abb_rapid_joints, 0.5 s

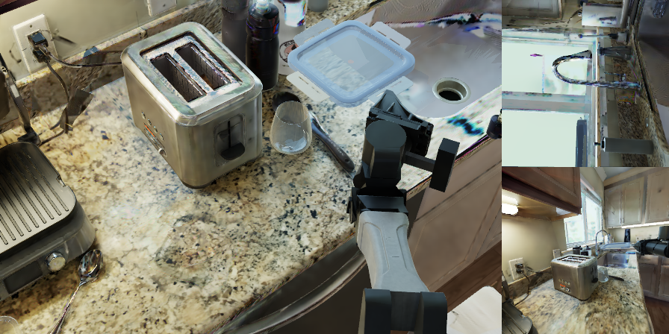R joints -41 72 48 25 24 87, 312 -302 254, 44 -90 1, -4 -4 -100, 1. Camera -186 355 1025, 51 -38 -77, -60 -80 0
MoveAbsJ [-40.5,71.9,48.2,24.7,23.7,86.9], vmax, fine, tool0;
g_MoveTo 0.8;

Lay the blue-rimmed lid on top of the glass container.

MoveAbsJ [-35.0,61.7,42.8,17.0,20.5,87.0], vmax, fine, tool0;
g_MoveTo 0.0;
